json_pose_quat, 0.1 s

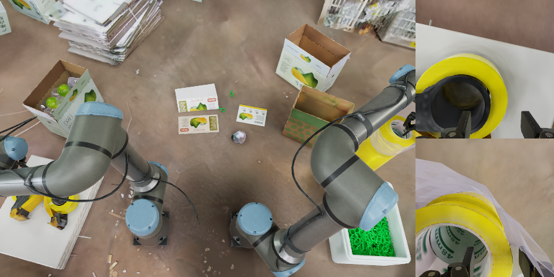R 286 -794 298, 0 0 -100, -74 -67 -1, 51. L 176 710 162, 0 0 -100, 100 -1 0, 54. Camera -231 -43 1269, 46 1 -89, 1 -100 -1
{"right": {"position": [0.286, -0.794, 0.298], "rotation": [0.002, -0.913, 0.408, -0.001], "gripper": 0.051}, "left": {"position": [0.176, 0.710, 0.162], "rotation": [0.000, 0.711, 0.703, 0.002], "gripper": 0.054}}

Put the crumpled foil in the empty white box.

{"right": {"position": [0.286, -0.794, 0.313], "gripper": 0.052}, "left": {"rotation": [0.000, 0.710, 0.704, 0.002]}}
